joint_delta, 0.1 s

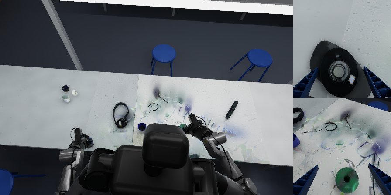R joints 6 -55 6 -121 120 -42 74, 381 -222 161, 59 45 -67, 61 -79 0, 101. L joints 36 35 14 -108 -139 -37 -95, 217 495 35, 56 18 -81, 31 -95 0, 90. Camera -90 28 1309, 49 3 -87, 10 -99 2

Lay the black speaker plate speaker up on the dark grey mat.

R500500500500500500500501 L541519538433521465479505
